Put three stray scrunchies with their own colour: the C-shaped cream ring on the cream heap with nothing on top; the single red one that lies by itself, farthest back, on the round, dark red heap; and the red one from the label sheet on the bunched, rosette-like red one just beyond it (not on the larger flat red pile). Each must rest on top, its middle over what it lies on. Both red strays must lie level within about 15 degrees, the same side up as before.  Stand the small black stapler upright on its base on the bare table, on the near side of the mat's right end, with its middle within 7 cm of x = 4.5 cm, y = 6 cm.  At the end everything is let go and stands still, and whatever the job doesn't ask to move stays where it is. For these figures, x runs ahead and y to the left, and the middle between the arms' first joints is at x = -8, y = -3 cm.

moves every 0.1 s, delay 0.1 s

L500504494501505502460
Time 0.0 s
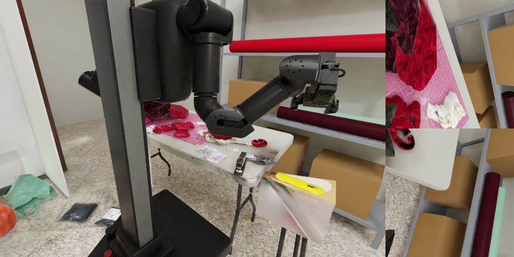C521 R618556441535559573590499457093e519549399 L441556584573560533540503408092e387536482

L500508489502510504460
L499517479503518509460
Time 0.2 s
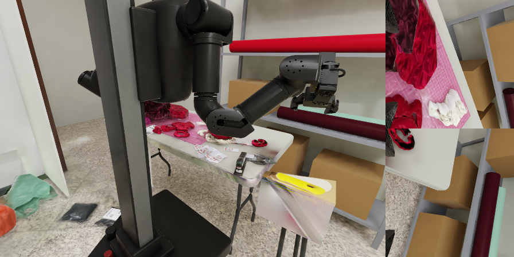C521 R618556441535559573590499457093e519549399 L441557582573561529533505406072e386535482

L498523471504525512471e468472500
L498528465504529514486e464466504
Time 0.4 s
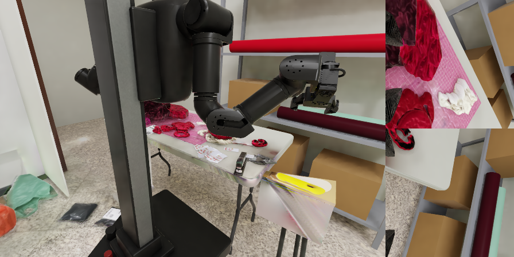C521 R618556441535559573590499457093e519549399 L442561577573566519515511402049e380530482

L496531462504531516494
L497531462504532516500
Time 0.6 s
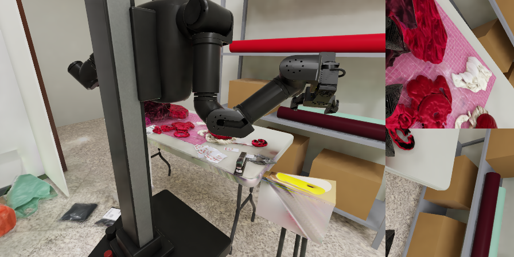C521 R618556441535559573590499457093e519549399 L441567570567574506492516402044e374524483

L497531463504533515500
L498532468504532515500
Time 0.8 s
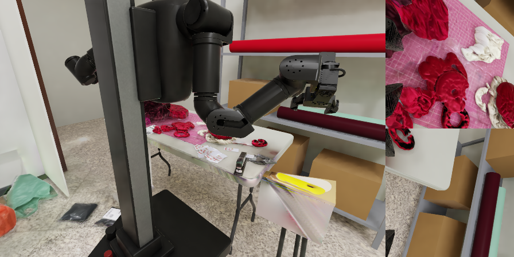C521 R618556441535559573590499457093e519549399 L441572562559581494468517407044e370520486

L498533473504531514500
L499536479504532514500
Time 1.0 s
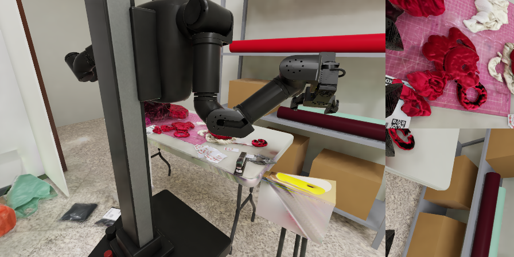C521 R618556441535559573590499457093e519549399 L440579557548586486446516417044e368517492

L498539483504532515500e492485547
L499541489504532515500e497487554
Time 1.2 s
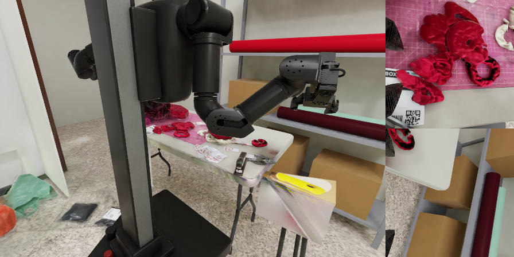C521 R618556441535559573590499457093e519549399 L440585555538590481432513428044e366515498

L498542492504532515500
L499533496503525511500
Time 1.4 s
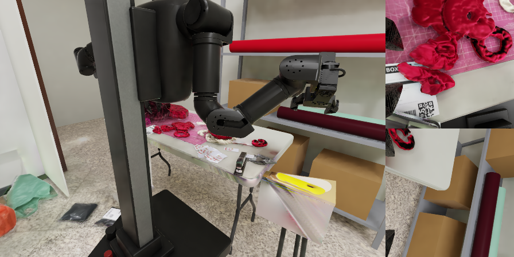C521 R618556441535559573590499457093e519549399 L439593553523595477417507445044e366513509

L500523497502518507500
L500512499501509504500
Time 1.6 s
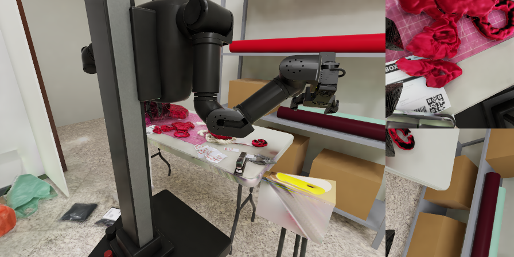C521 R618556441535559573590499457093e519549399 L439600553511597476408501462044e368512518

L501504499
hold
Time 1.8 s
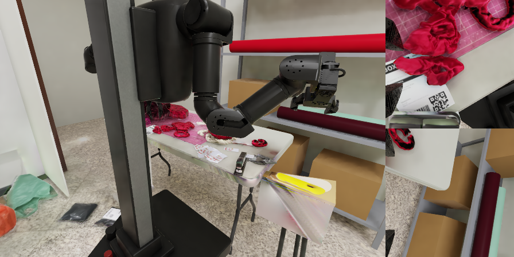C521 R618556441535559573590499457093e519549399 L439601552510597476407500464044e368511520

hold
hold
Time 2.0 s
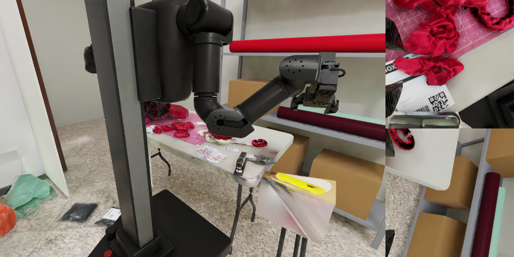C521 R618556441535559573590499457093e519549399 L439601552509597476407500464044e369512520

L500508499500498500500
L501516497500496500500
L501520495499495500500
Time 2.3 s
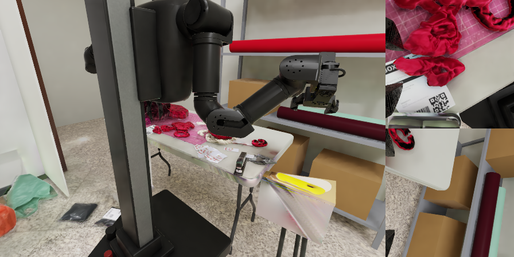C521 R618556441535559573590499457093e519549399 L439604552510597477408500462044e369512519

L502520495499496499500
L502519495
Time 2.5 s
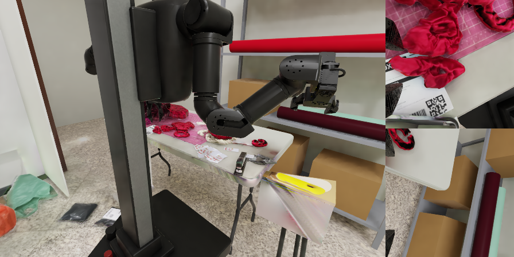C521 R618556441535559573590499457093e519549399 L440608552511597477409501459044e369514519

L501517494
L502515495
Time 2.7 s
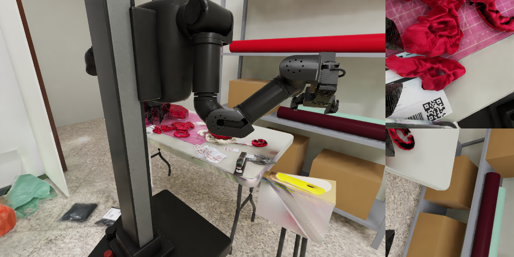C521 R618556441535559573590499457093e519549399 L440611551511597477409501459044e370515519

L502514496
L502508497
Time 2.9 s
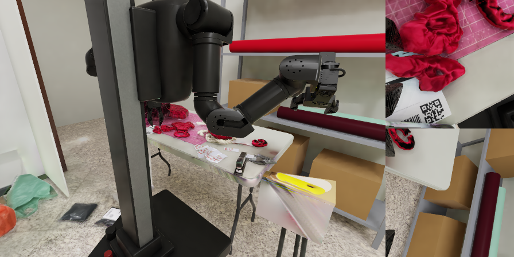C521 R618556441535559573590499457093e519549399 L440614550511597477409501459044e371516519

L501503498
hold
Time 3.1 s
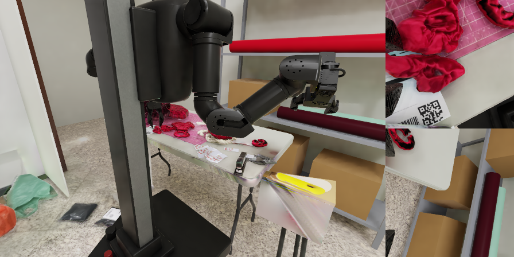C521 R618556441535559573590499457093e519549399 L440615550511597476409500459044e371516519

hold
hold
L500500500500500500468
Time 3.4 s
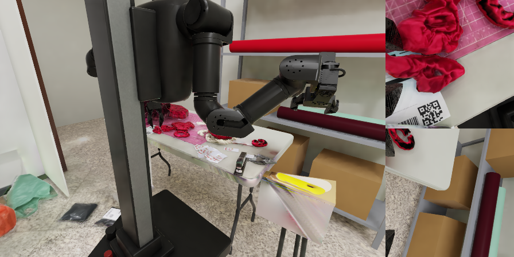C521 R618556441535559573590499457093e519549399 L440615550511597476409501459044e371516519

L500500500500500500468
L500500500500500500475
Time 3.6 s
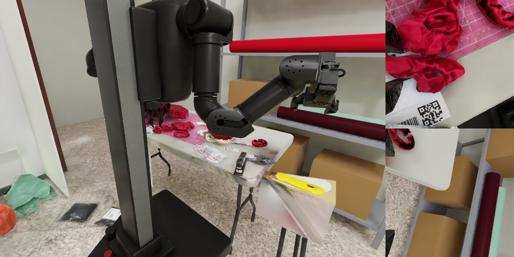C521 R618556441535559573590499457093e519549399 L440615550511597476409501459021e371516519

L500500499500500500490
L500500500500500500491
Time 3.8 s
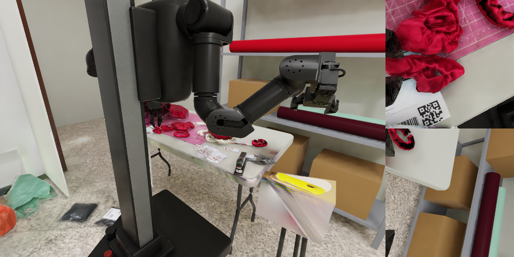C521 R618556441535559573590499457093e519549399 L440615550511597476409501459022e371516519

L500500500500500500491
L500490500
L501480500
L504473501
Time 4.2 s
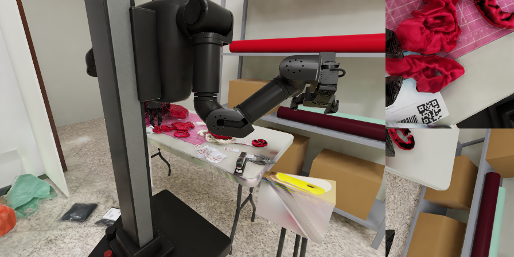C521 R618556441535559573590499457093e519549399 L440611549511596476409500459022e370515518

L505472501
L504483501
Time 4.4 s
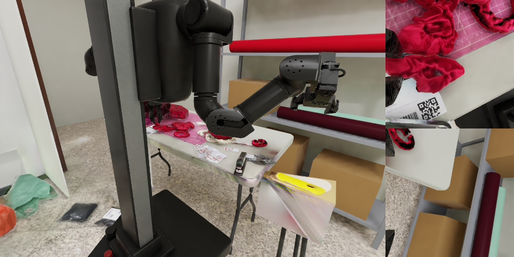C521 R618556441535559573590499457093e519549399 L441606549511596476409500459022e369514518

L501495501
hold
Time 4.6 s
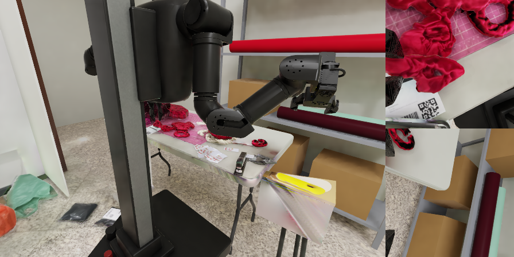C521 R618556441535559573590499457093e519549399 L442604549511596476409501459022e369514517

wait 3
L509499504500498500490
L518498506500495500490
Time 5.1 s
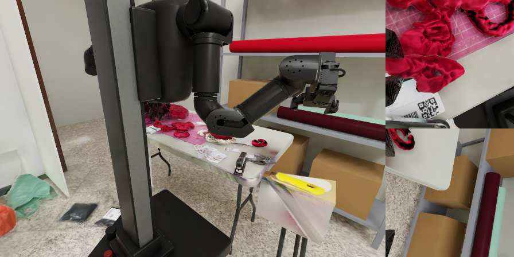C521 R618556441535559573590499457093e519549399 L442604550511597476410500457022e370515518

L530498508500492500490
L536500510500491500490
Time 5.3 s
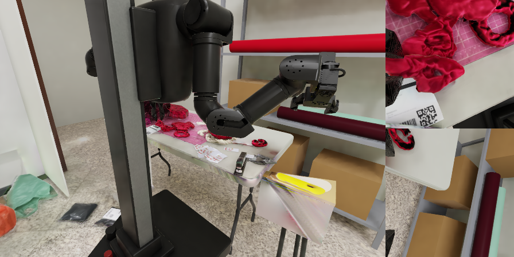C521 R618556441535559573590499457093e519549399 L447604552512597477412500452022e372518519

L526507506500493499490
L512515501500495499490
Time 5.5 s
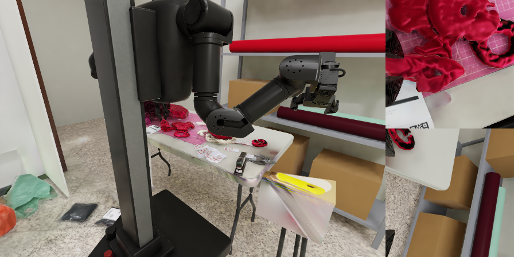C521 R618556441535559573590499457093e519549399 L454605554514597478415501447022e375521521

L502516498500497500490
L500513498
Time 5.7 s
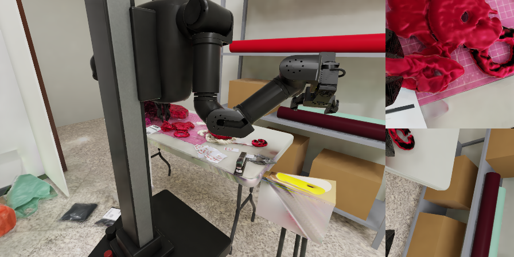C521 R618556441535559573590499457093e519549399 L454608554514597479416501446022e376522520

L500507500
L500503500
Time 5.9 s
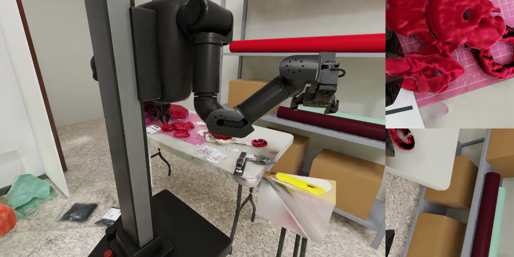C521 R618556441535559573590499457093e519549399 L454610553514597479417500445022e376523520

hold
hold
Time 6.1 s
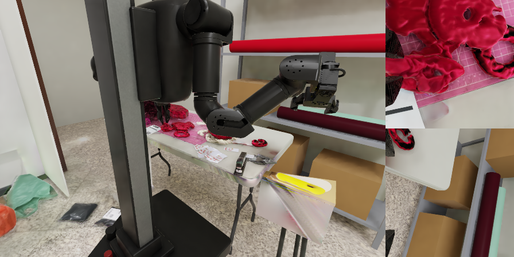C521 R618556441535559573590499457093e519549399 L454610554515597479416501445022e376523520

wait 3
L500499500500500500540
L500499500500500500540
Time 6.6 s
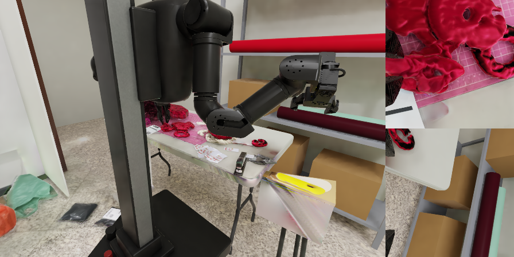C521 R618556441535559573590499457093e519549399 L454610554515597479416501445028e376523520

L500499500500500500540
L500498500500500500540
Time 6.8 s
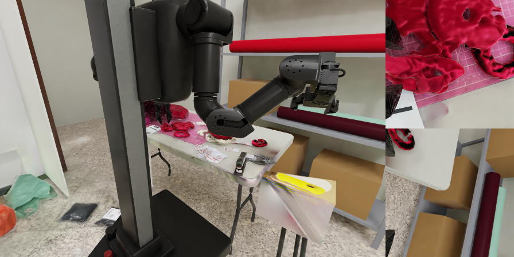C521 R618556441535559573590499457093e519549399 L454610553515597479416501445058e376523520

L500489500500500500534
L500480500500500500524
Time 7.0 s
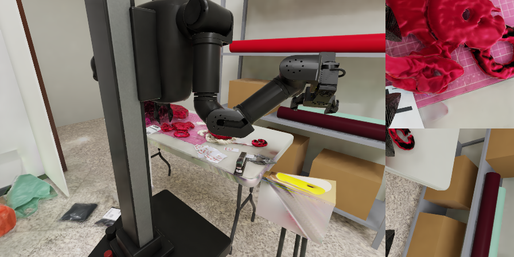C521 R618556441535559573590499457093e519549399 L454609553515597478416500445081e376522520

L494471499498502499511
L487466496496505498500
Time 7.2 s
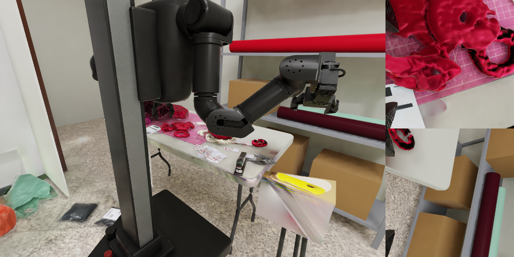C521 R618556441535559573590499457093e519549399 L454603552515596476416500446092e374520520

L466479491496506498500
L450494486496506497500
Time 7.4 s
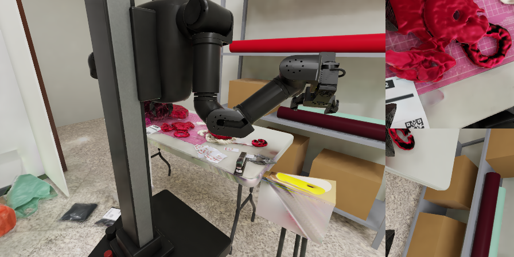C521 R618556441535559573590499457093e519549399 L449597551516595473413501451092e371517517

L440503481494505498500
L439503482494505499500
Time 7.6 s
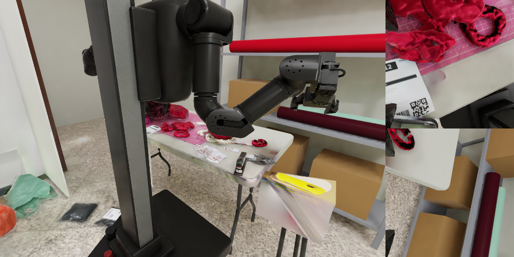C521 R618556441535559573590499457093e519549399 L438598546517593468410501455092e367512513

L446503484495505499500
L453503486496504499500
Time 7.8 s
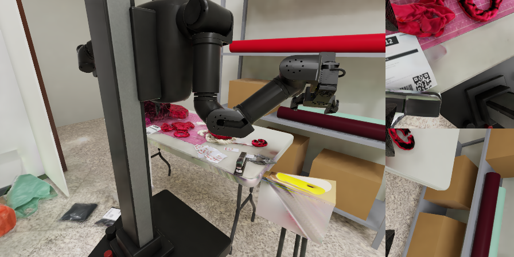C521 R618556441535559573590499457093e519549399 L427598542517592464409501460092e364508510

L467502490497502499500
L478501494
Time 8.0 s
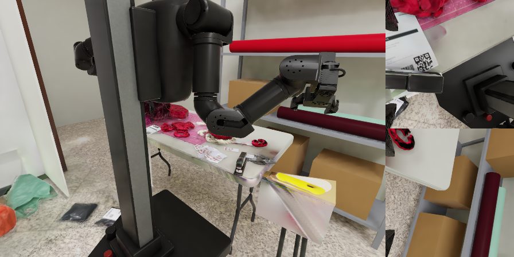C521 R618556441535559573590499457093e519549399 L420599540517591461408501462092e362506508

L490500498
L496500499
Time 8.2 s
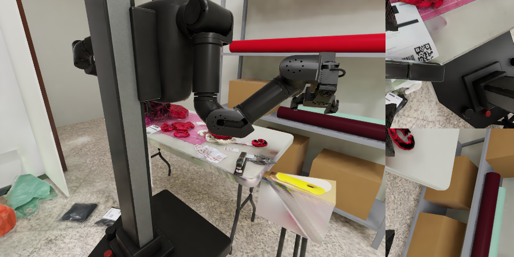C521 R618556441535559573590499457093e519549399 L417599540517591461408500461092e362505507

hold
hold
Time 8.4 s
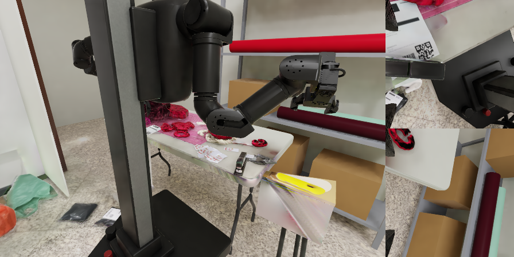C521 R618556441535559573590499457093e519549399 L417599539517591461408500461092e362505507

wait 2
L500507496500503500500
L501515492500505500500
L502518491499504500500
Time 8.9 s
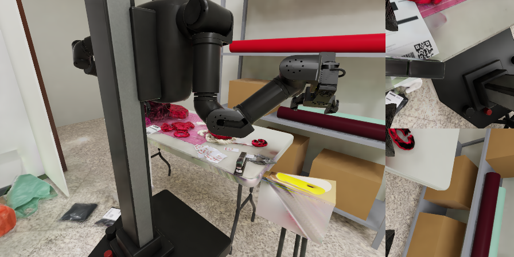C521 R618556441535559573590499457093e519549399 L417601538515591461407501464092e362506507

L502517491499503500500
L502516492
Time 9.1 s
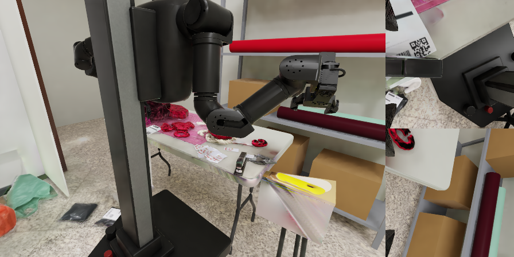C521 R618556441535559573590499457093e519549399 L417605537515591460406500466092e363507508

L503515492
L503514493
